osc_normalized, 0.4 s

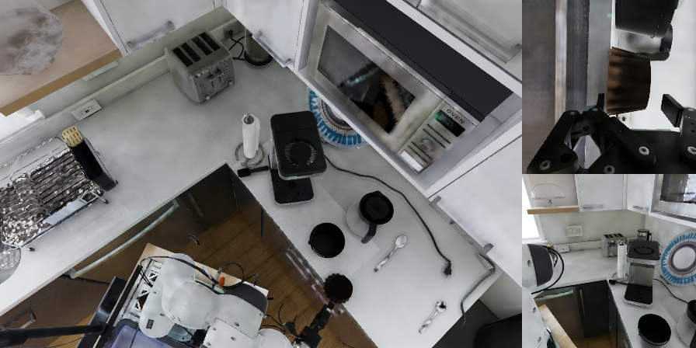R 174 -531 221, 96 -27 -11, 10 -3 99, 72. Camera 59 -294 1513, 38 15 -91, 36 -93 0

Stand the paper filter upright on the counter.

[0.131, -0.038, -0.014, 0.000, 0.000, 0.000, -0.66]
